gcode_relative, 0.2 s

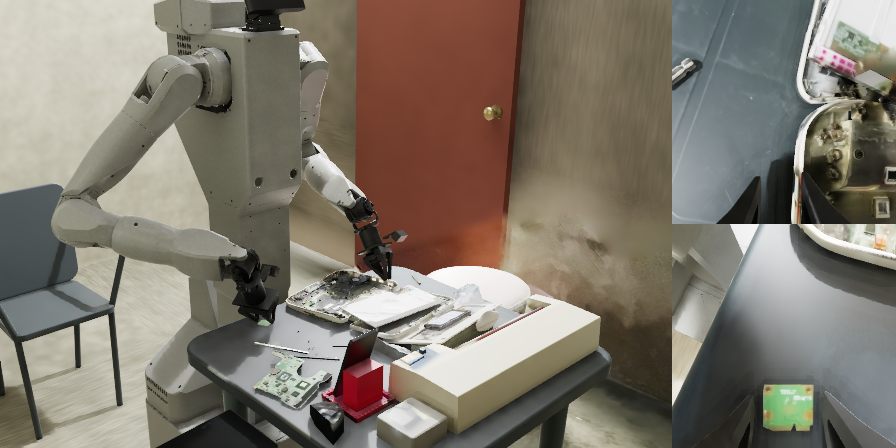R 294 -178 17, -18 41 -89, 91 41 1, 41. L 340 225 28, 60 -5 -80, 24 -94 24, 24. Camera 1668 -1191 894, -69 64 -34, 68 74 0

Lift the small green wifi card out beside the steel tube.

T1 G91 G1 X1.4 Y0.5 Z9.8 A-0.1 B0.0 C-0.1 S41.7
T2 G91 G1 X-0.4 Y4.9 Z8.9 A-0.1 B0.1 C-0.2 S24.5
